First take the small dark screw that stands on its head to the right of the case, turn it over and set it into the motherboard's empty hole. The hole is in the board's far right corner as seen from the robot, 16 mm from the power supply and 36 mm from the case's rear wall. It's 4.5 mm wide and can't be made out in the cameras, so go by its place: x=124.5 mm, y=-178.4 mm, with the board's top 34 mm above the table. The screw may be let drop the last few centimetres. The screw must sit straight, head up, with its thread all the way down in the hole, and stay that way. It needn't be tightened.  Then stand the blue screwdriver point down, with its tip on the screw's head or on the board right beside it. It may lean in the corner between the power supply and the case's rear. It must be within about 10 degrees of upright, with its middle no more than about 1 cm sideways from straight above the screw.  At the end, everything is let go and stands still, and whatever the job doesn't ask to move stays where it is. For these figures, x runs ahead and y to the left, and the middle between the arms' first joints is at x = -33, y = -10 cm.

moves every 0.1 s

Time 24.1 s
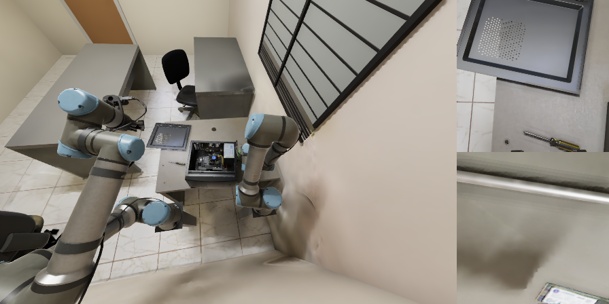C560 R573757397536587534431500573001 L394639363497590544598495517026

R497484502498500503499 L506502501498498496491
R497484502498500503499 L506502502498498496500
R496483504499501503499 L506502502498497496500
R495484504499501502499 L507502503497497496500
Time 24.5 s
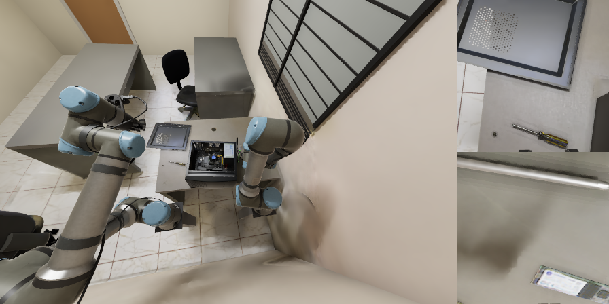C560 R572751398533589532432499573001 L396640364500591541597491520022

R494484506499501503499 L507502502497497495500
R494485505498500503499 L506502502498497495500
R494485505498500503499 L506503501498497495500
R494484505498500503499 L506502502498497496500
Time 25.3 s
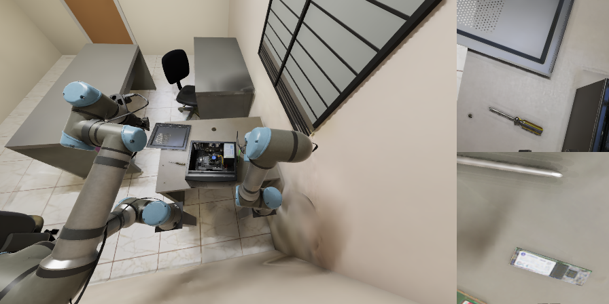C560 R567741400526593527432498573001 L401642365507593536594482528022

R491486507498500503499 L507502502498497495500
R491486507498501503499 L507502502498497496500
R491486507499500503499 L506502502498497496500
R491486507498500503499 L506502502497498496500
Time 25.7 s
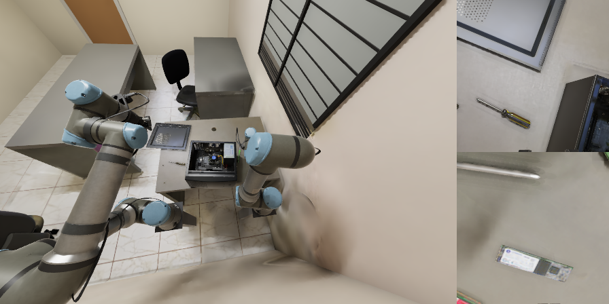C560 R564737403522594524433497574001 L403643366511593534592478532022

R491486507498500503499 L506502501497497496500
R492486507498501503499 L506502502498497496500
R491487507499501503499 L506502502498497496500
R491487506498500503499 L506502502498498496500
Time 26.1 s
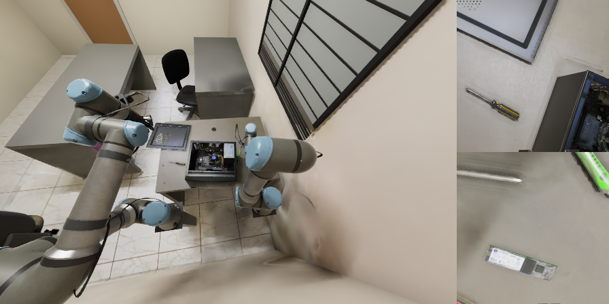C560 R561732405519596521433497574001 L405643366515594532590474535022

R491486506498500503499 L506502502498497496500
R491485507498500504499 L506502502498497496500
R491486507499501504499 L506502502498497495500
R491486507498501503499 L506502502497498495500
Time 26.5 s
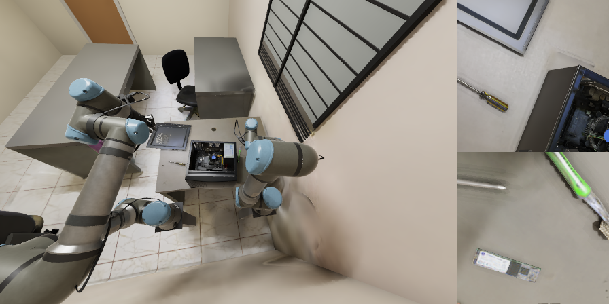C560 R557728407515597519433496575001 L407644367519594530587470539022

R491486507498501503499 L506502502498497496500
R491486507498500503499 L506502502498497496500
R491487506499500503499 L506502502498497496500
R491486506498500503499 L506502502497498496500
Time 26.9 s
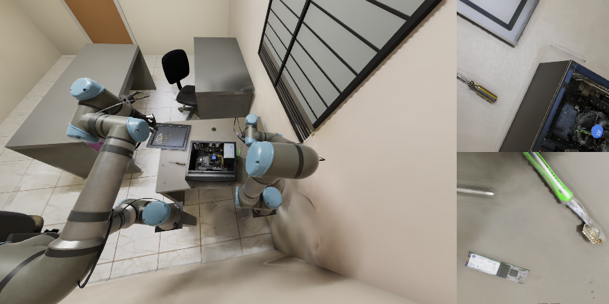C560 R554723409511598516434495575001 L410645368523593528584467543022

R490486507498500503499 L507502503497497496500
R491485507498500504499 L507502502498497496500
R491486506498501504499 L506502502498497495500
R491486506498501504499 L506502502498498496500
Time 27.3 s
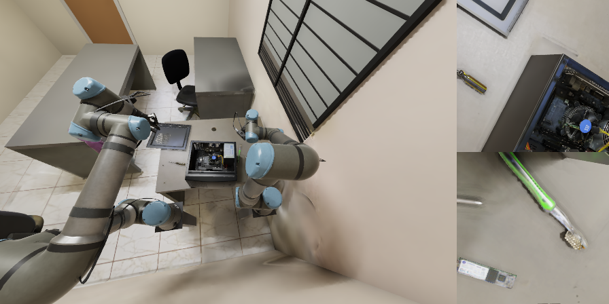C560 R550719411506599513434494575001 L412646368527593526581464547022

R491486507498501503499 L506503502497497496500
R491487506498500503499 L506501502498497496500
R491487505498500503499 L507502502498497495500
R491488504497500504499 L507502503498497495500
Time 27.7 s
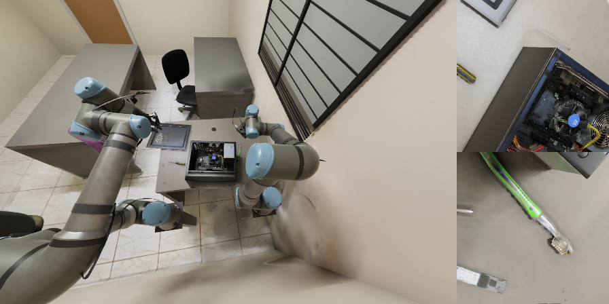C560 R547715412502599510435494576001 L414646369531592524577461551022

R490487504497501505499 L508504503497497495500
R489486505497501505499 L508503502497496495500
R490487504497501505499 L508503502497496494500
R490487504497500505499 L508503502497496494500
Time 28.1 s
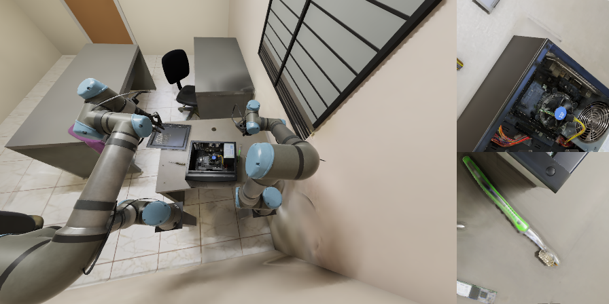C560 R543710414496600506436493576001 L417647370536591522572458555022

R493492503498500503499 L505503502498498496500
R493491503498500504499 L506503502498498496500
R491490502497501505499 L507503503497497495500
R488487501495501507499 L510504503496496494500
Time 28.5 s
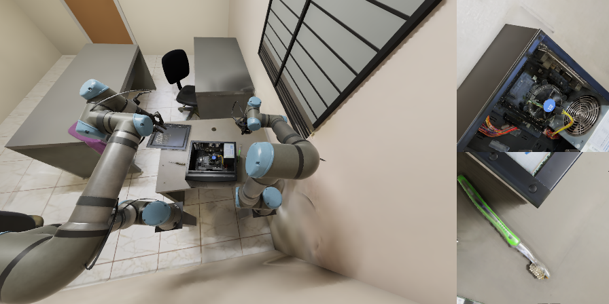C560 R540706414490599502437492577001 L420648371541589521567455559022

R489488501495501506499 L510504503496495494500
R490488502495501506499 L510504503496496494500
R489489500495501507499 L511504504496495492500
R488489498495501509499 L511504504496495492500
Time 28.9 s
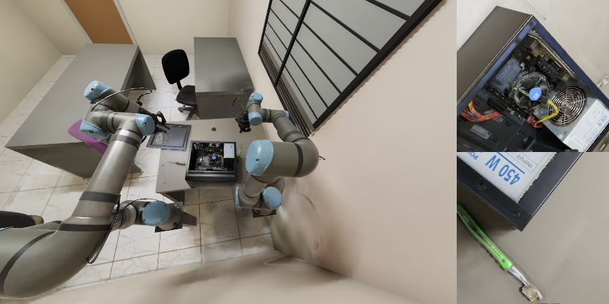C560 R535702414482598496438492578001 L424649372547586519559453565022

R487489497494501509499 L512505504496494491500
R488489498494501509499 L512505504495495492500
R488490497494501509499 L512505504495495492500
R488491495494501510499 L513504504495495492500
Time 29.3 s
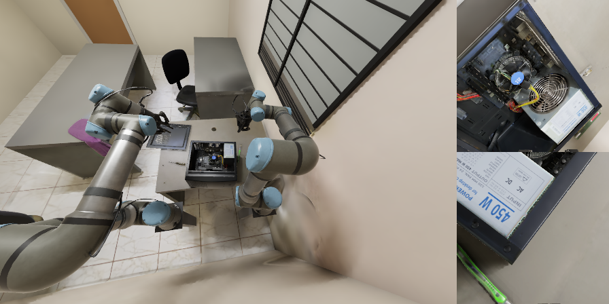C560 R531699413470595489440491580001 L429651373555582517550451572022

R487490495493501510499 L513505504495494491500
R489491496494501509499 L512505504496495492500
R489491496494501509499 L511505504496495492500
R488491496494501509499 L512505504496495492500
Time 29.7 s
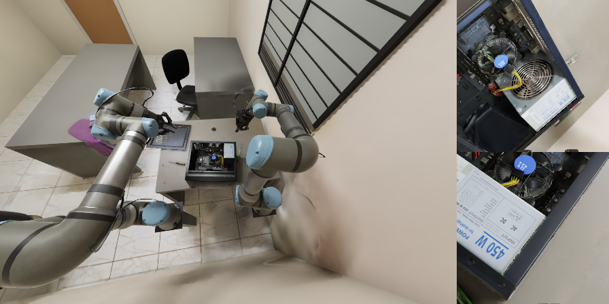C560 R526696411459589481442490581001 L433653375562577517540450577022

R487490496493500510499 L513505504495494491500
R489492496494500508499 L512504503495494492500
R489492496494501509499 L512504503495495492500
R488491496494501509499 L512504504495495492500
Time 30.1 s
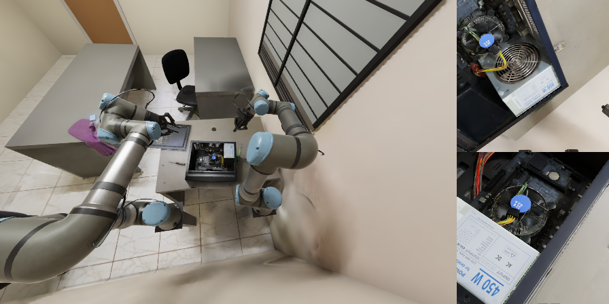C560 R522693409449582475444490582001 L438654376569571517529452583022

R487489496494501510499 L513505505495494491500
R489491496495501508499 L511504504496495492500
R489491496494501509499 L512505503496495492500
R489491496493501509499 L512505504496495492500
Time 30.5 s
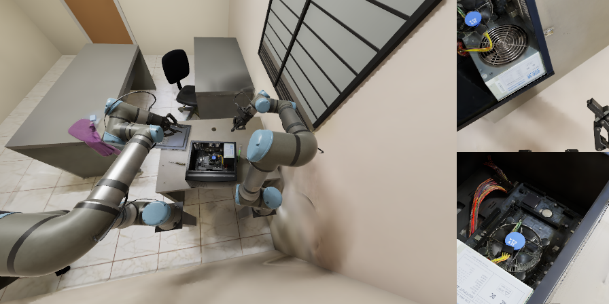C560 R517690407439573469446490584001 L442655377575564518518454587022

R488490496493501510499 L513505504495494491500
R489491496494501509499 L512504504495495492500
R489491496495501509499 L512504503495495492500
R488490496494501509499 L513505504495495492500
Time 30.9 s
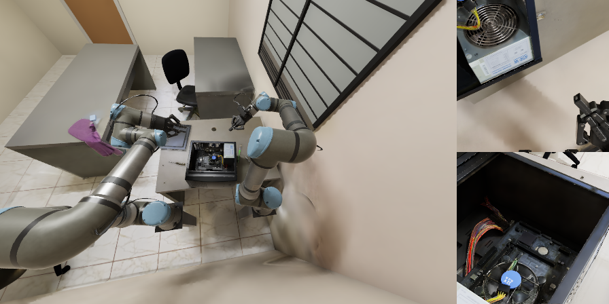C560 R513686405431563464448491585001 L446657379580557520507458590022

R488490495493501510499 L513505504495494491500
R489491496494501509499 L512504504496495492500
R489491496494501509499 L512504503496495492500
R488491497494501509499 L513505504495495492500
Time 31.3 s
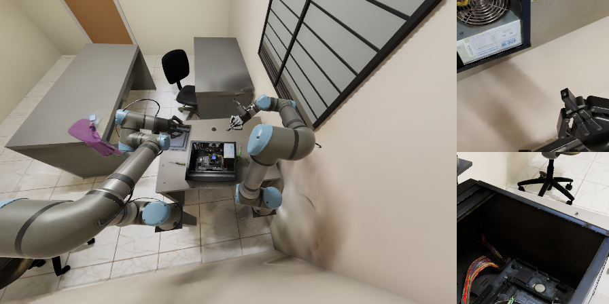C560 R508683403424551460450492586001 L451658380584550523497462593022

R488490496493501510499 L513505504495495491500
R489491496495501509499 L512504504495495492500
R489491496494501509499 L512504503496495492500
R489491496494501509499 L513505503495495492500
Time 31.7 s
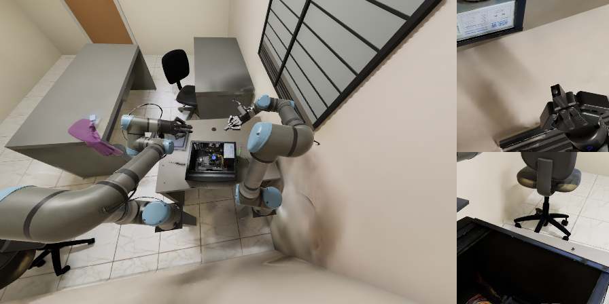C560 R504680401418538458452493587001 L455659382587542526487468594022

R488490496493501510499 L513506504495495491500
R489491496495501509499 L511505504495495492500
R488491497494501509499 L511504503495495492500
R488490496494500509499 L512504503495495492500
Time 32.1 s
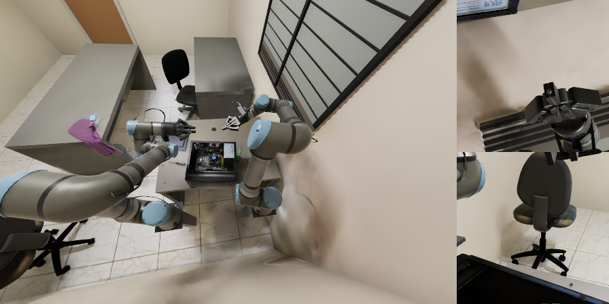C560 R500677400414525456454495588001 L460661383589534530478476594022

R488490496493500509499 L513505504495495492500
R489491496494501509499 L512505504496495493500
R490492497495501508499 L510505504496495493500
R491492497496501507499 L509504503496496494500
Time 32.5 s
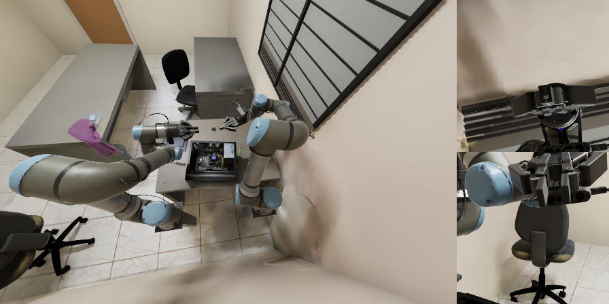C560 R496674398411512456455496589001 L464662385590527534470483594022

R492493497496500506499 L508504503496496494500
R492494497496501506499 L508503502497497495500
R493495498496500506499 L507504502497497495500
R494495499497501505499 L507503502498498496500
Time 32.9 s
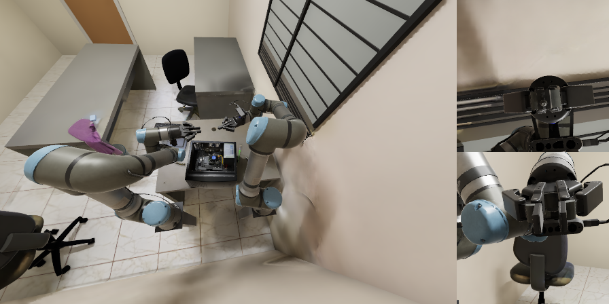C560 R493671397410503456456497590001 L467663385590522536465489593022

R495496499498500503499 L505503502498498497500
R495496499498501503499 L504502502498498497500
R496497498497500503499 L504502501498498497500
R496496499497500504499 L505503501498498497500
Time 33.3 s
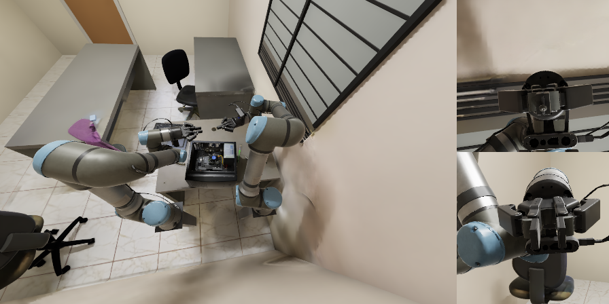C560 R491670396410498456456499590001 L468663386590520538463492592022

R496497499498500503499 L504503501499498498500
R496497500499500503499 L503502502499498498500
R497497500499500502499 L503502501499499498500
R498497499498500502499 L503502501498499498500
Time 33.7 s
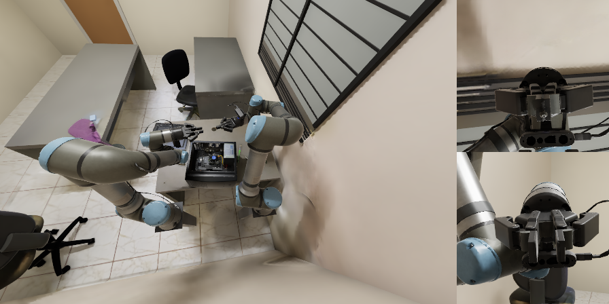C560 R490669396410494456456499590001 L470664386590518540461495592022

R498498499 L503502501
R498498500499501502499 L502501501499499498500
R497499500 L502501501
R498498499499500502499 L502501501499499498500
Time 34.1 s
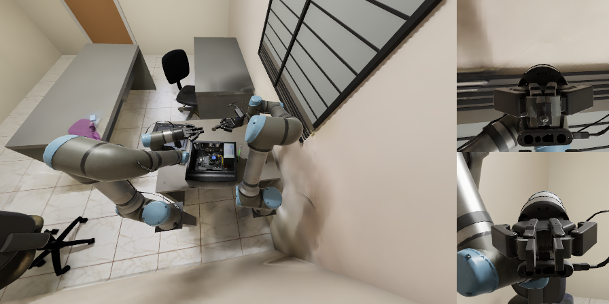C560 R489669396410492457457499590001 L470664387590516540460497591022

R498498499498500502499 L503501501
R498498499 L503501501499498498500
R498498500499500502499 L502502501
R498498500 L502502501499499498500
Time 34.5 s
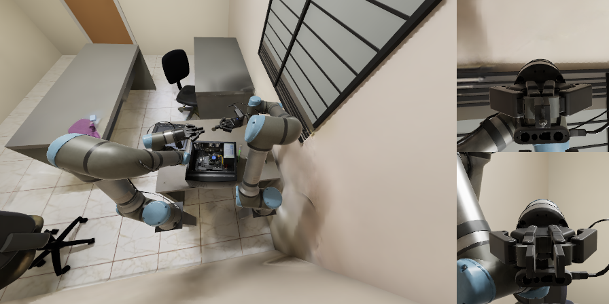C560 R488668395410489457457500590001 L471664387590515542458498591022

R498498500499500502499 L502502501499499499500
R498498499 L503501501499499498500
R498498499499500502499 L502501501
hold
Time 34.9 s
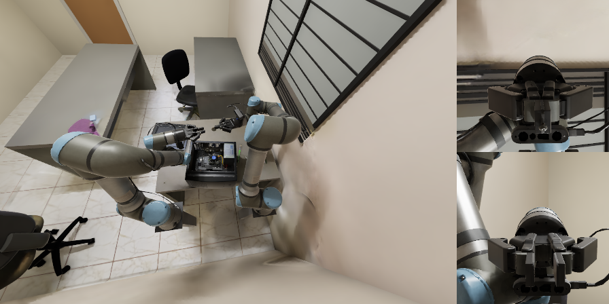C560 R488668395411486457457500590001 L472665387589514543457500590022

hold
hold
hold
L505502502500500500490
L510504504500500500490
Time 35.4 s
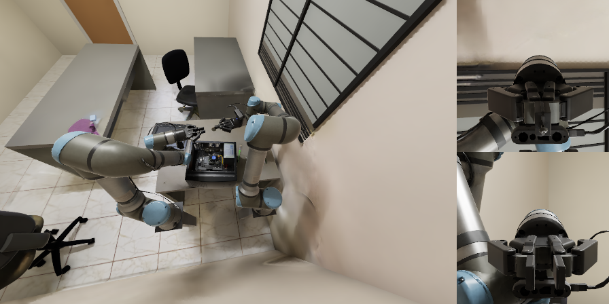C560 R488667395411486457457500590001 L473665388589514543457500590016

L513506506500500500491
L512505506
L510505505
L509504504
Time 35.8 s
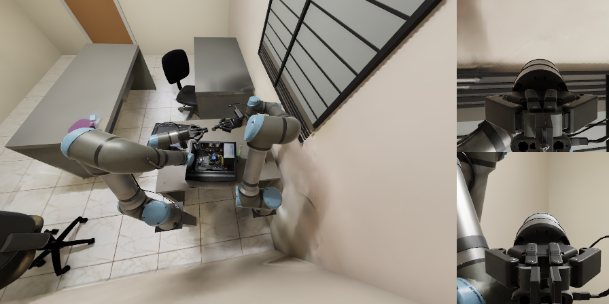C560 R488667395411486457457500590001 L477667390589514543457500590011

L508504503
L507502503
L507501503
L506500503
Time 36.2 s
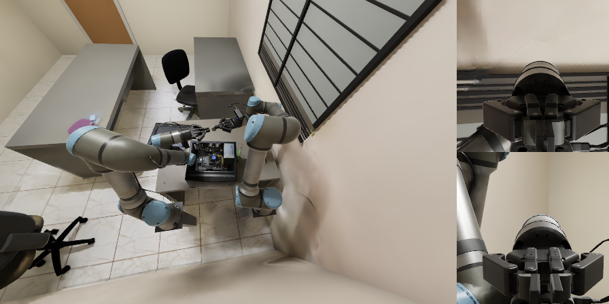C560 R488667395411486457457500590001 L480668391589514543457500590011

L506500503
L505500503
L505500503
L505500502
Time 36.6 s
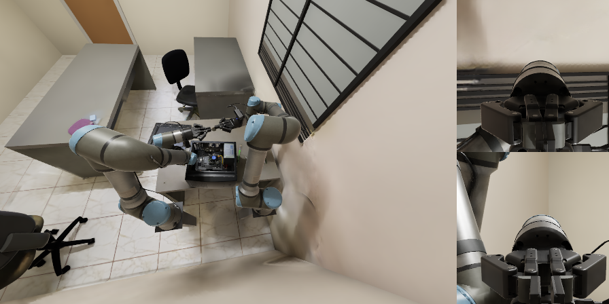C560 R488667395411486457457500590001 L482668392589514543457500590011

L504500502
L504501502
L503501502
L503501501
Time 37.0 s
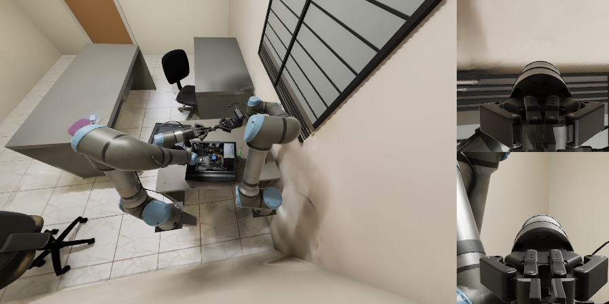C560 R488667395411486457457500590001 L483668393589514543457500590011

L503500501
L503500501
L503500501
L502500501
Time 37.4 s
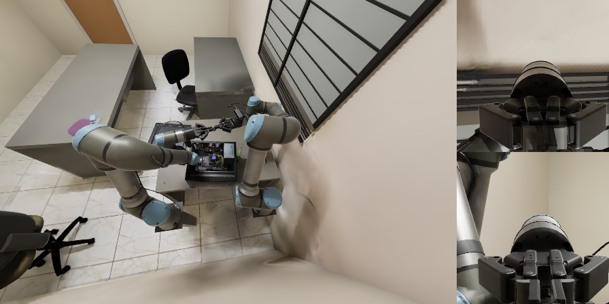C560 R488667395411486457457500590001 L484668393589514543457500590011

L502500501
L502500501
L503501501
L503501502
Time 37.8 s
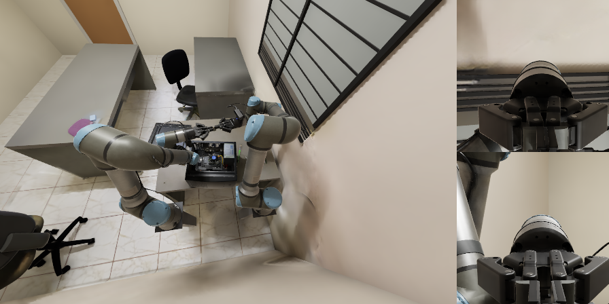C560 R488667395411486457457500590001 L485668393589514543457500590011

L503500502
L502500501
hold
hold
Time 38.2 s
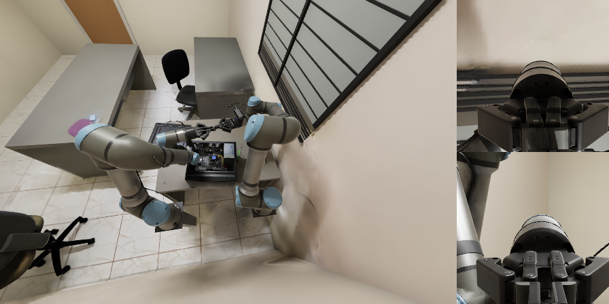C560 R488667395411486457457500590001 L486668394589514543457500590011

hold
hold
L501500501
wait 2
L501500501
L502500501
L502500501
L502500501
hold
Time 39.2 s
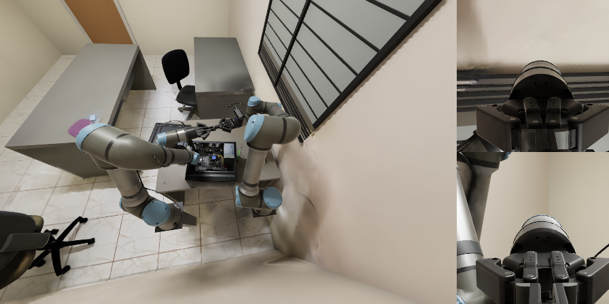C560 R488667395411486457457500590001 L486668394589514543457500590011

L502499501
hold
L502499501
hold
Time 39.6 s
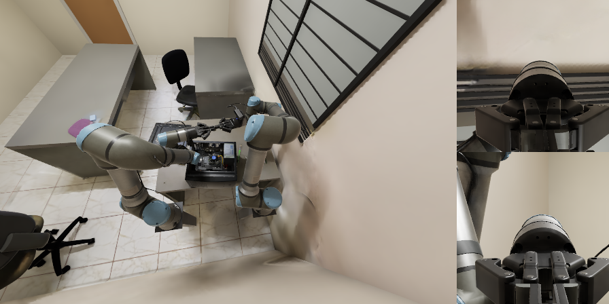C560 R488667395411486457457500590001 L487668395589514543457500590011

hold
L501500500
L502499501
L502499501
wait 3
L499500499
L498500499
L498500498
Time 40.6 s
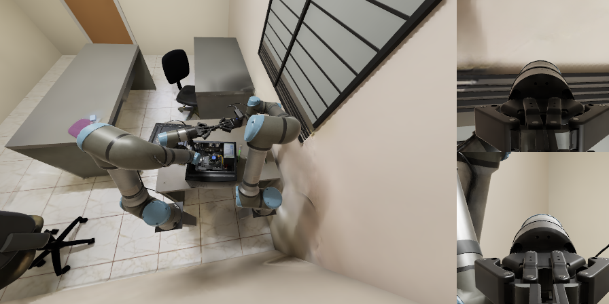C560 R488667395411486457457500590001 L487668395589514543457500590011

L498499499
hold
L499499499
L500499499
L501499499
L502499500
L502500500
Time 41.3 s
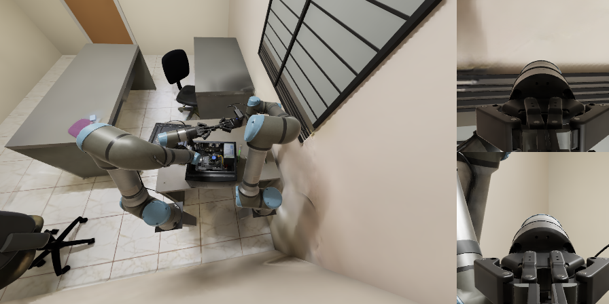C560 R488667395411486457457500590001 L487668394589514542457500590011

L502500501
L502500501
L502500501
L501501501500500500488
L501501501500500500488
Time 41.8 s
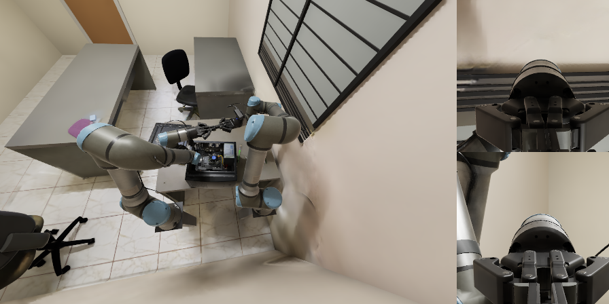C560 R488667395411486457457500590001 L488668395589514543457500590010

L501501500500500500489
L499501499500500500492
L499501500500500500492
L499501499500500500492
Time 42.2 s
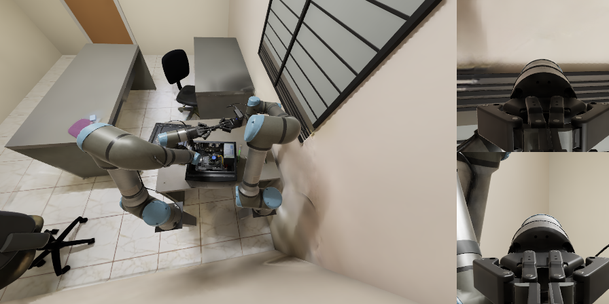C560 R487667395411486457457500590001 L488668394590513542457500590007

hold
L500501499500500500495
L500501499499500500495
L500501499499500500495
hold
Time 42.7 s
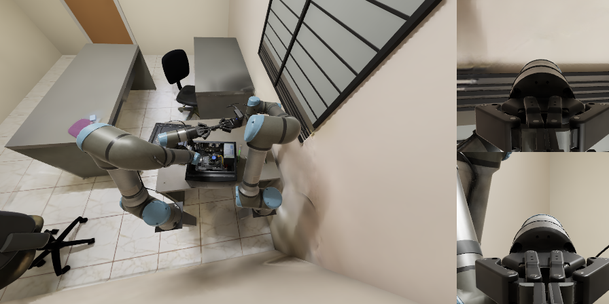C560 R487667395411486457456500590001 L487668394589513543457500590005

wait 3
L505502502
L505502502
L505502502
L502501500
